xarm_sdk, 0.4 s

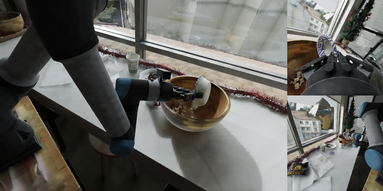R 587 -365 203, 78 -61 -16, -49 -75 44, 11. Camera 137 -539 587, 52 53 -67, 73 -68 2
arm.set_servo_cartesian([586.5, -364.6, 203.0, 110.6, -62.2, 33.7])
arm.set_gripper_position(114)

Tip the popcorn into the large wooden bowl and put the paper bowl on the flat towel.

arm.set_servo_cartesian([590.7, -358.2, 211.4, 104.2, -49.6, 41.1])
arm.set_gripper_position(115)
